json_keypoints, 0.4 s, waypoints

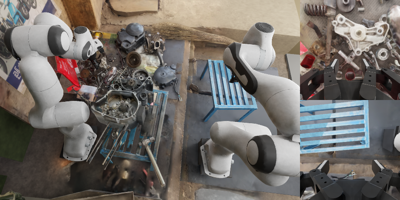R 333 -391 318, 0 1 -100, -100 -1 0, 85. L 480 420 43, 0 -1 -100, -74 -68 1, 46. Camera -282 -17 1219, 42 3 -91, 11 -99 2
{"right": {"points": [333.7, -392.0, 438.0, 385.6, -390.5, 317.8, 280.7, -391.6, 318.2]}, "left": {"points": [480.2, 421.1, 163.5, 455.9, 397.5, 43.7, 504.4, 442.3, 43.2]}}

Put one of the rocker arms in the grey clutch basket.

{"right": {"points": [333.6, -392.0, 438.0, 385.6, -390.5, 317.7, 280.6, -391.6, 318.2]}, "left": {"points": [482.5, 422.6, 140.3, 457.8, 400.0, 20.4, 506.5, 445.0, 20.1]}}
